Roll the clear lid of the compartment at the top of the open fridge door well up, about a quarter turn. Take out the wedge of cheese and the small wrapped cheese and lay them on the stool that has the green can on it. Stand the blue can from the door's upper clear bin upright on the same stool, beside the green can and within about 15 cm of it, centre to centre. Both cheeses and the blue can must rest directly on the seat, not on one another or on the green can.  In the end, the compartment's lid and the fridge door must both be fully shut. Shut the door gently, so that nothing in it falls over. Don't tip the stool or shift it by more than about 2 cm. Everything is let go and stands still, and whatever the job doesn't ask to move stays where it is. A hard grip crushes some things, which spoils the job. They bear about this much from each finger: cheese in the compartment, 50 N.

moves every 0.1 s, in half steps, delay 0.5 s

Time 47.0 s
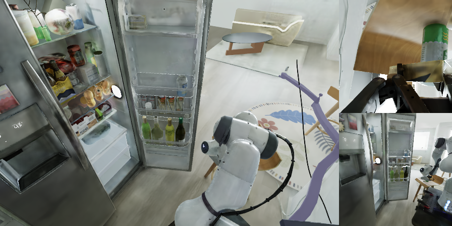C541 R616758442575558532455508589044e567622358

R500500506
R497502505
R499502502
hold
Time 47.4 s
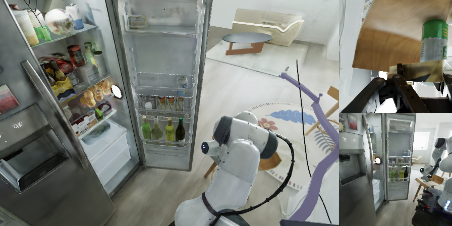C541 R617757443576556534455507589044e567622358

hold
hold
hold
hold
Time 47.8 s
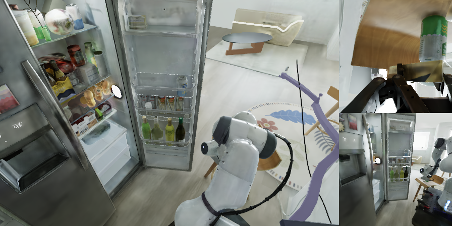C541 R617757444577553535455506589044e566623358

hold
R498528499
R498556499
R496584499
R496600501
R499582504
R500580508e520572519
R501578510e523574517
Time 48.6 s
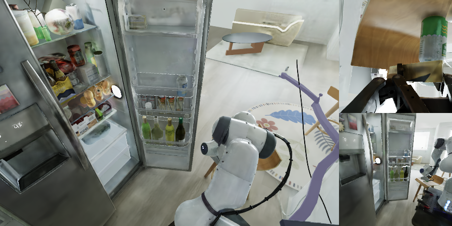C541 R617758444577553535455507589044e566624359

R501576510
R498578507
R500570506
R500560506
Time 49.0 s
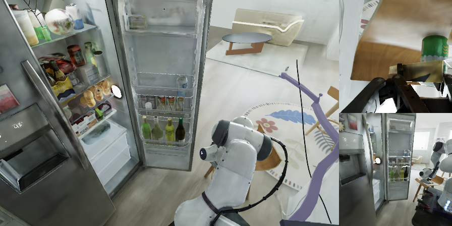C541 R616770443577554535455507589044e567633363

R500546508e530550496
R500536508e533542491
R502522506502502501526
R504514501501502502526
